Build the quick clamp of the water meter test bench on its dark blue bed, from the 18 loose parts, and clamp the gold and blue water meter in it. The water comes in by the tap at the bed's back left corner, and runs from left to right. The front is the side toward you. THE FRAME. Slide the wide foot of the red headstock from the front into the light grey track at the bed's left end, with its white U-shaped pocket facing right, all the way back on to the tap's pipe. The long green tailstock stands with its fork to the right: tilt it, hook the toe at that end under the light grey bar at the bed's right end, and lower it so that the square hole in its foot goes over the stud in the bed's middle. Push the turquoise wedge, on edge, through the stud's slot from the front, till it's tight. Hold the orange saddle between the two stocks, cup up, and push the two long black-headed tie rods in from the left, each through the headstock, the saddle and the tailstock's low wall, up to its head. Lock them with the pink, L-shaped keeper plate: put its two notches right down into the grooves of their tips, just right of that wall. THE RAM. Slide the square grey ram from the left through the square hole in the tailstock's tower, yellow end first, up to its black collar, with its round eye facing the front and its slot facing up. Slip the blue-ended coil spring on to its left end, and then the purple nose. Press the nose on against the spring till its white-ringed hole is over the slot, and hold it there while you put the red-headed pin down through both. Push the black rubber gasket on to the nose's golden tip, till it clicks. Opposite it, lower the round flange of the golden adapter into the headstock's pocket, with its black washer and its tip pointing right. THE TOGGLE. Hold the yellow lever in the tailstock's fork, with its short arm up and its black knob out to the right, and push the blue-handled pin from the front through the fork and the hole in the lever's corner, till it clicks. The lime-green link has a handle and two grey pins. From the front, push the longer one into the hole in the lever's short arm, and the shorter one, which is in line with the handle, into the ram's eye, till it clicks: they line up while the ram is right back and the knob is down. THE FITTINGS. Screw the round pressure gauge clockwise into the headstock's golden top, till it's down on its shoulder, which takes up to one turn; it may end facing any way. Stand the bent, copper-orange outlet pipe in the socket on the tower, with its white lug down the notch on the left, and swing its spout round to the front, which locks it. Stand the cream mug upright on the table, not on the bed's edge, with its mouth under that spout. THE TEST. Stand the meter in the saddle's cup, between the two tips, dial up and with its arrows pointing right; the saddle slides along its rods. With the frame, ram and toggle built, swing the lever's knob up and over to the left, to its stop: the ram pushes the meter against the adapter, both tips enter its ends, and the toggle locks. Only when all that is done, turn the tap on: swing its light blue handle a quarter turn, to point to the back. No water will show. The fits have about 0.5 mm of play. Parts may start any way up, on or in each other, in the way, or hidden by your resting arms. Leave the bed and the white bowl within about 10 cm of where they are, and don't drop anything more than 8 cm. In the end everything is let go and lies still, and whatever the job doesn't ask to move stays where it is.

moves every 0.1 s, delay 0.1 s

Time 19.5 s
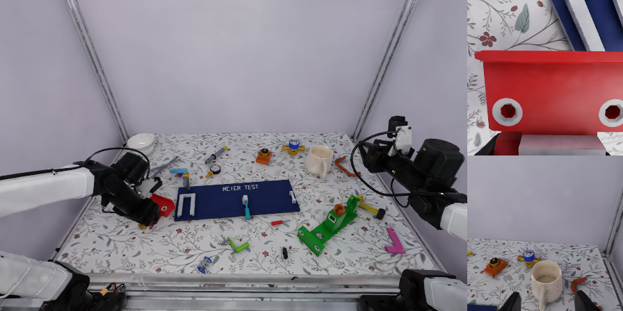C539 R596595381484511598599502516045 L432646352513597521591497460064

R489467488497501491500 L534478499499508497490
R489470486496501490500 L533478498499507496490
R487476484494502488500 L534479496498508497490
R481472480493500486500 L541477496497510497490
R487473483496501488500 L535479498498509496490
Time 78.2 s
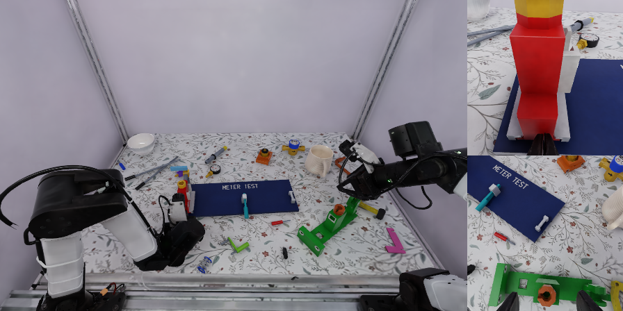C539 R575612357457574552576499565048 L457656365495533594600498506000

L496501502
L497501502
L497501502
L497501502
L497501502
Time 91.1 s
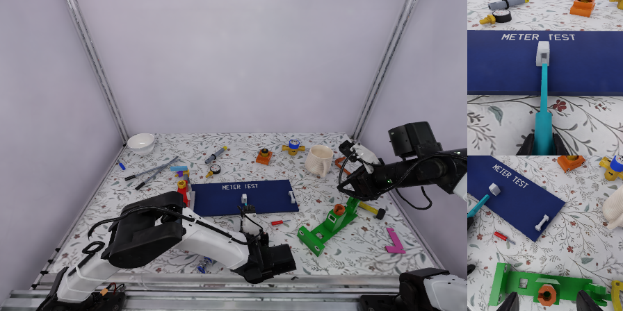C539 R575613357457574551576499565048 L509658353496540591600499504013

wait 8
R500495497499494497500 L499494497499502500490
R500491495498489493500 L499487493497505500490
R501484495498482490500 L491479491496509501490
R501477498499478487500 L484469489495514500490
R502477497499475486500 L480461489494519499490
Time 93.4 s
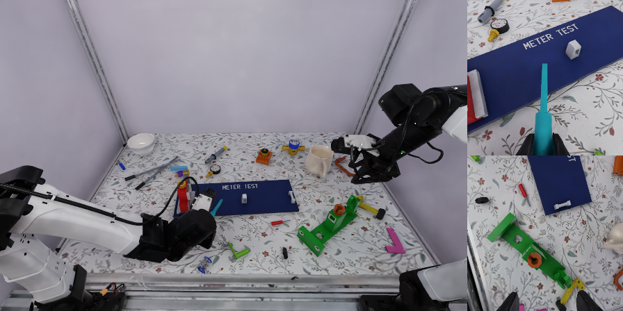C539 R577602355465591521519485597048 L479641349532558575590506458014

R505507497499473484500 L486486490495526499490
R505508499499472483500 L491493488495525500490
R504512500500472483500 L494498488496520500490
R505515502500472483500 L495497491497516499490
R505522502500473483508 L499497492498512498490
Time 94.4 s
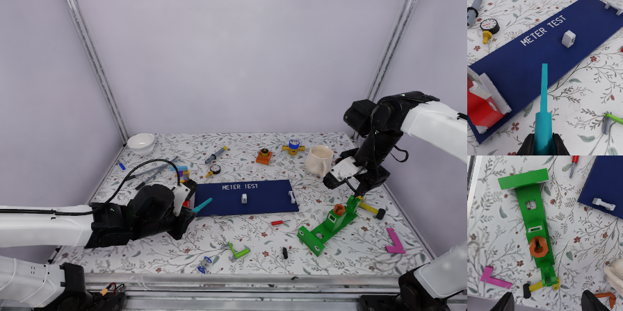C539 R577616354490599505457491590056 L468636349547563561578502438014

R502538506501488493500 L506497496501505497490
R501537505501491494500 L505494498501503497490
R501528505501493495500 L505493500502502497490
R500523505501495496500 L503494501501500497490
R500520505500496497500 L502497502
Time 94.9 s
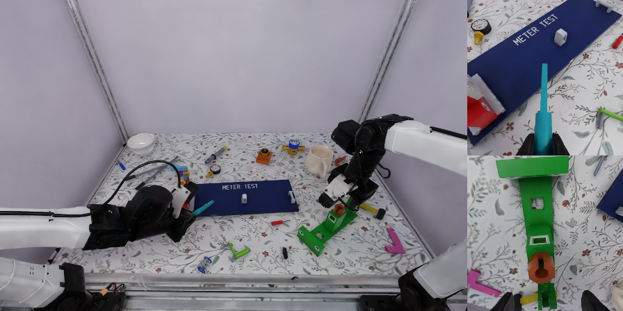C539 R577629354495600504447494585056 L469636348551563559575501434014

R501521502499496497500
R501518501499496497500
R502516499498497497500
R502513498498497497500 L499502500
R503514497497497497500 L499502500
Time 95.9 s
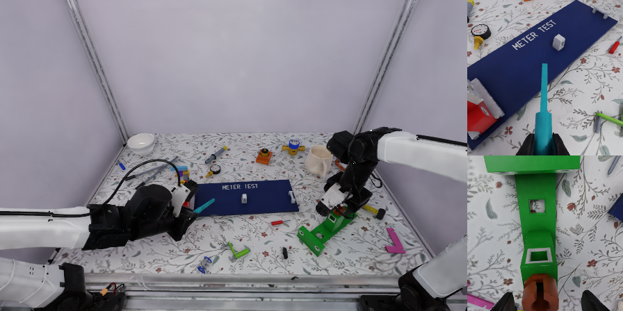C539 R577637354496600504445495583056 L470635348553561559575500434014

R503506497497498497500 L499502500
R503506497497498497500 L499502500
R503506497497498497500 L499502500
R503505497498498498500
R502503497
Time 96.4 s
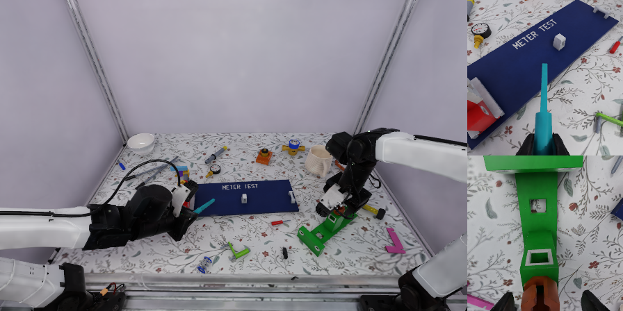C539 R578638354497600503445496583056 L470635348552561559575499434014

R501501497
hold
hold
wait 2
R500507502
R499514504502501500500
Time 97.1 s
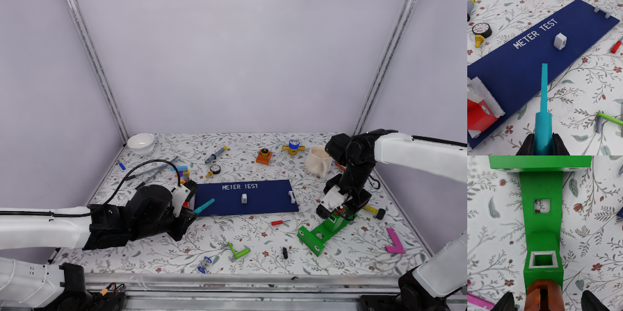C539 R578639354498600502443498582056 L470635348552562559575500434014

R498513505
R498515505
R498514505502501500500
R499515503
R499511503500501500500
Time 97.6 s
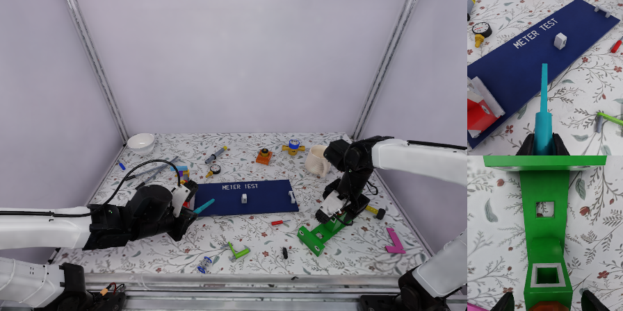C539 R578644353499600502443498582056 L470635348552562559575500434014

R498509505
R498508506
R498508505
R499509503
R499509501
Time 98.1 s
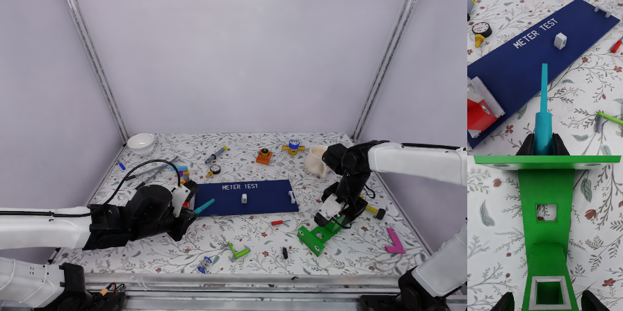C539 R578647353500600501443499582056 L470635348552562559575500434014

R499509501500501500500
R499507502
R499504503
R499502503
R499502503
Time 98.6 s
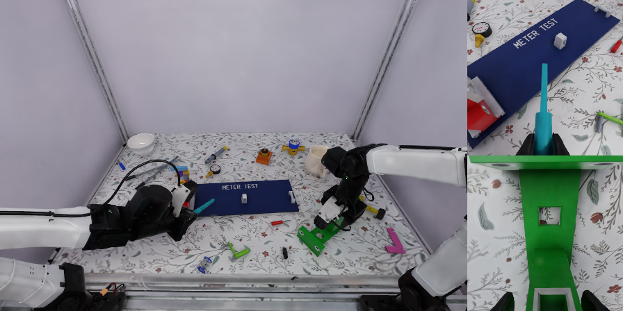C539 R578649352500600500443500582056 L470635348552562559575500434014

R499502503
R499502503
R499501502
hold
hold
R500500500500501500460
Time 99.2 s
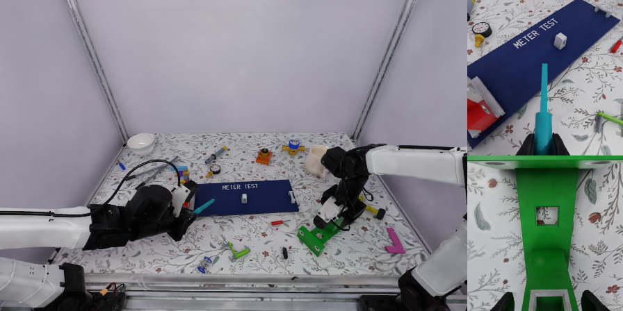C539 R578650353500600501443499582056 L470635348552562559575500434014

R500499500500500500460
R500499500500500500460
R500499500500500500469
R500499500500500500469
R500499500500500500469
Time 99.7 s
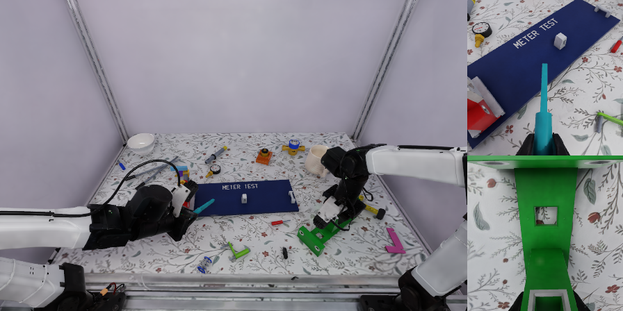C539 R578650353500600501443499582032 L470635348552562559575500434014

R501490497499500500490
R503480495498500499490
R502468495497501500490
R501456496498503500490
R487447509501506503490
R475443518502508504490
R467451523502510505490
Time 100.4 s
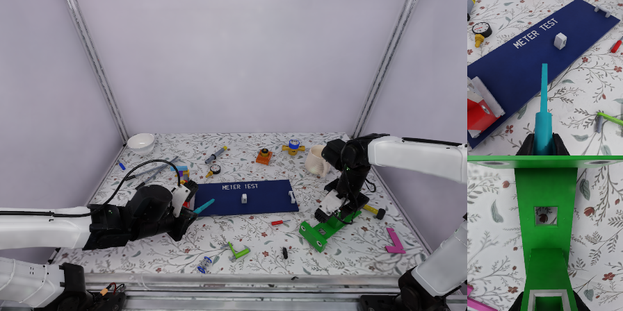C539 R578641354501600498445502583032 L470635348552562559575500434014

R462464523500511505490
R463477520497512505490
R473484511497510504490
R470482513498511505490
R466480514500511505490
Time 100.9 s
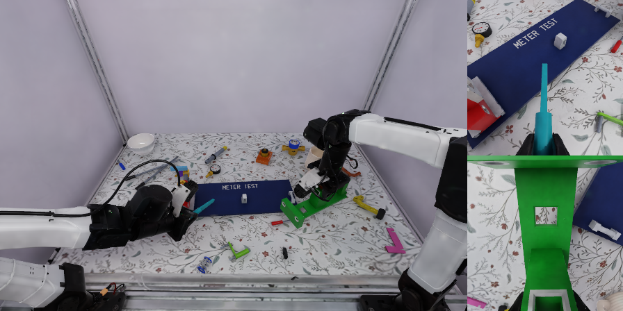C539 R565632363498600500454500589032 L470635348552562559575500434014

R459478519500512506490
R465482516500510506490
R465484513499511507490
R465485512499512506490
R457483514499512507490
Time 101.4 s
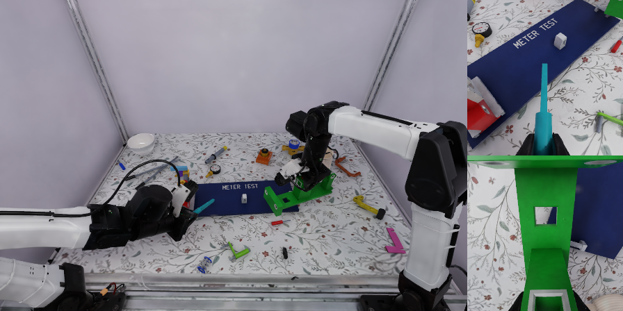C539 R553630370496600499464499593032 L470635348552562559575500434014

R463484512500510507490
R462487509499510508490
R462488507499511507490
R455488510499512508490
R461488509500510507490
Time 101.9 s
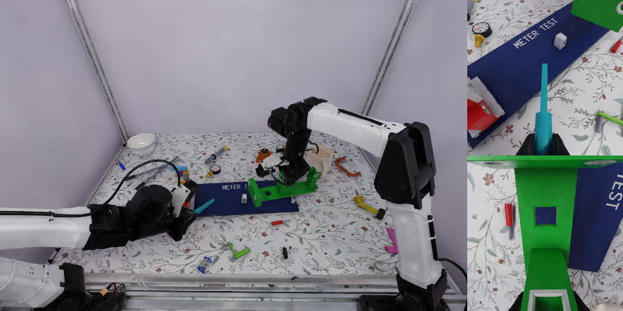C539 R539630376493600499475499597032 L470635348552562559575500434014

R459491506500510508490
R462492505499511508490
R461492507500511509490
R464492507501510509490
R469493504501508509490
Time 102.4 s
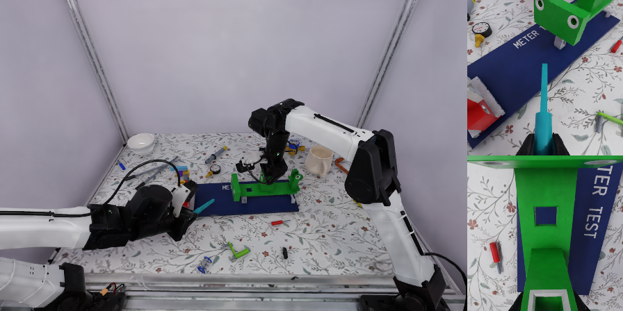C539 R525633379489599500486499599032 L470635348552562559575500434014

R474492503501506508490
R477490504502505509490
R477490505502504509490
R480489505502503509490
R483489504502502508490
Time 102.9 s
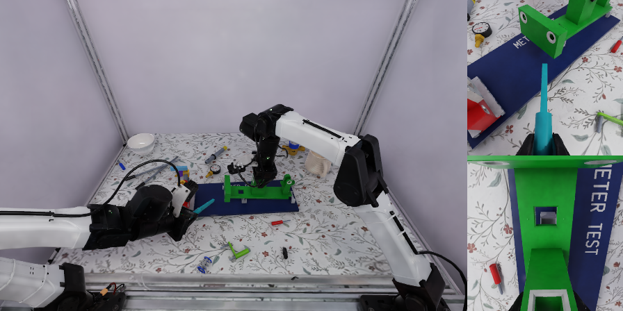C539 R519636379488599499493500600032 L470635348552562559575500434014

R487490503502501507490
R489490502502500507490
R489492501502500507490
R490494500501500506490
R491491500501500506490
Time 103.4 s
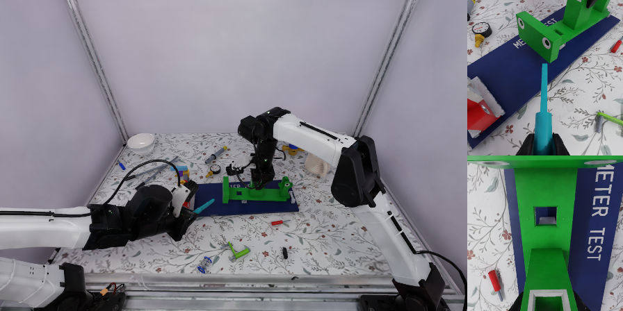C539 R519639379489599498494502600032 L470635348552562559575500434014

R489485502502500507490
R490485502503500507490
R490485502503500507490
R490485502502500507490
R491484502502499507490
R493484501502499506490
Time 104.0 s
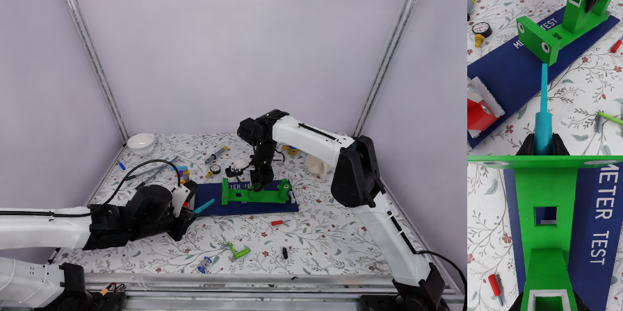C539 R518640379487599497495502600032 L470635348552562559575500434014

R495484502503500505490
R496485503503500504490
R498486503503500503490
R499487502503500502490
R500490502
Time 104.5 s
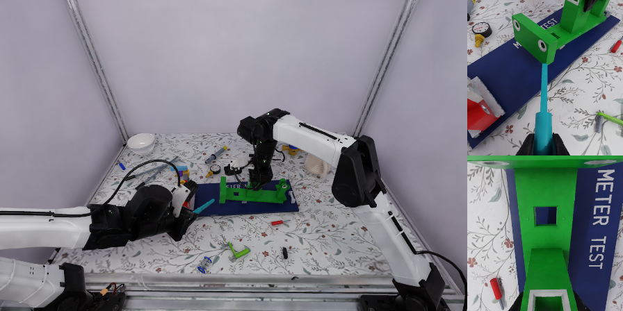C539 R516639379484599497495502600032 L470635348552562559575500434014

R500493501
R500498501
R500502501
R500504501
R500504501
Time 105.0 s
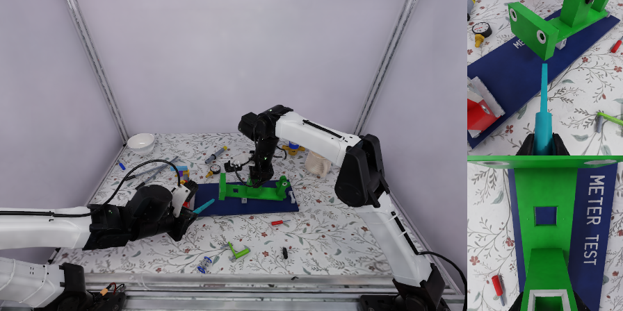C539 R516636379482598500495499600032 L470635348552562559575500434014

R500503501
R501504501
R501503501
R501504501
R501503500
R501503501
R503506504501500500490
R504508506502499501490
R507511506501499500490
R510511502499499499490
R511506502499499499490
R511503502
R512504501
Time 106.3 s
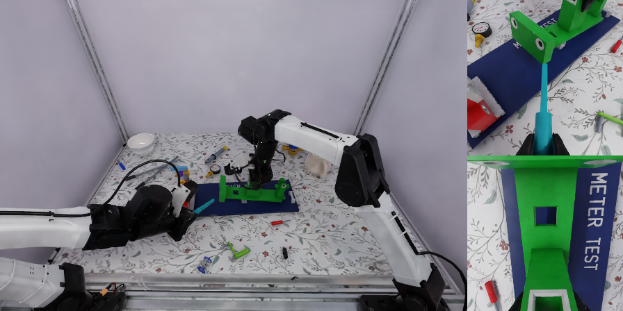C539 R516640380482598500495499600032 L470635348552562559575500434014

R512504499
R511502498
R511501498
R510501499
R510502499
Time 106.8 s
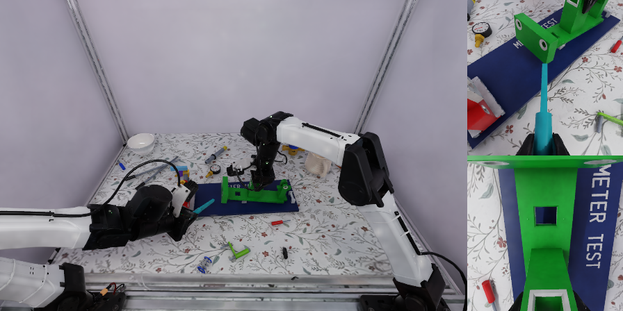C539 R518641380482598500495499600032 L470635348552562559575500434014

R509502499
R509502499
R509502498
R509502498
R509502498
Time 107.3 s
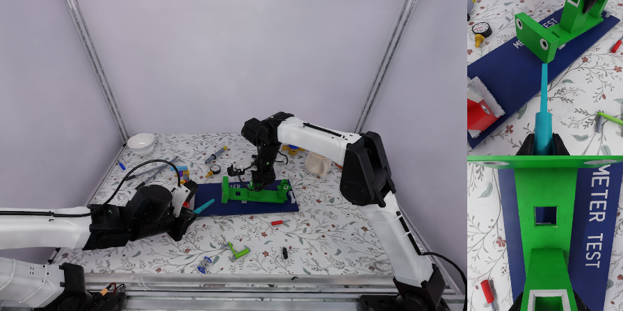C539 R518641380482598500495499600032 L470635348552562559575500434014

R509501498
R508501498
R505501499
R503500498
R501500497
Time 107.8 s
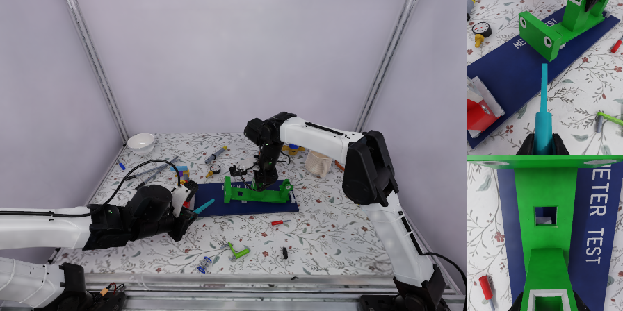C539 R520642381482598500494499600032 L470635348552562559575500434014

R501500497
R500500498
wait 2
R499500499
R498500498
R498500498
R498500498
R499500498
R499500498
hold
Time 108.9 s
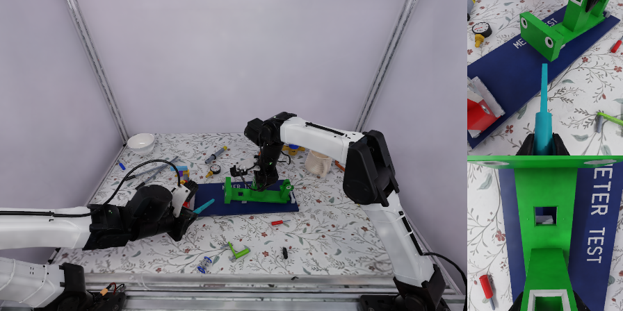C539 R520642380482598500494499600032 L470635348552562559575500434014

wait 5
R502500501
R504501502
R504501502
R504502502
R504502502
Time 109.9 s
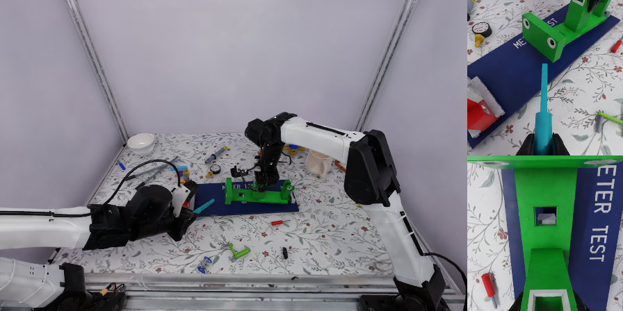C539 R521642380483598499494500600032 L470635348552562559575500434014

R504502502
R505502502
R506502503
R506503503
R507503503
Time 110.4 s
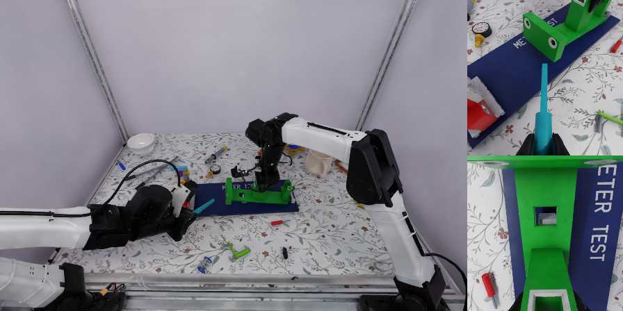C539 R521642379482598500494499600032 L470635348552562559575500434014

R506503503
R506503503
R505503503
R505503503
R505503503
R505503503
R505503503
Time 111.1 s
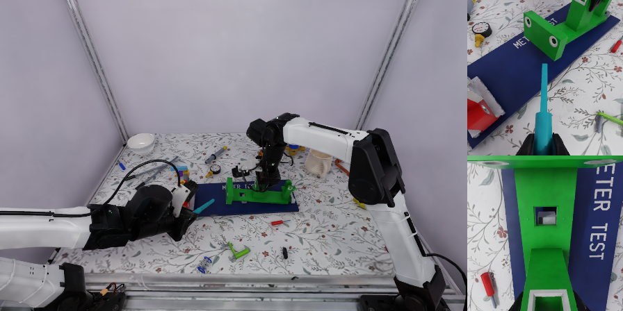C539 R522642380482598501494498600032 L470635348552562559575500434014

R503503502
R501503500
R499502499
R498502499
R498502499
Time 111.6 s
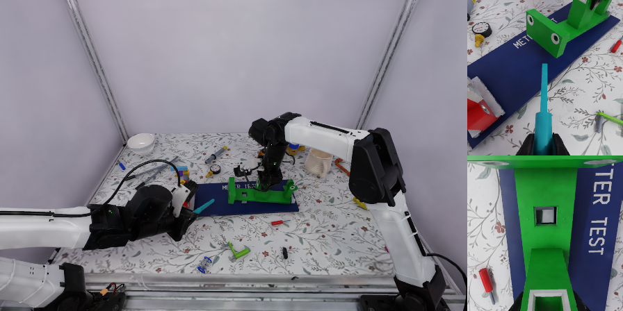C539 R523642380482598500494499600032 L470635348552562559575500434014

R499502499
R498502499
R498502499
R499502499
R499502499
R499502499
R499502499500500499490
R500502499
R500501499500500498490
R501502500
R501502500
hold
R500502501
R500502501
R500501502
R500501502
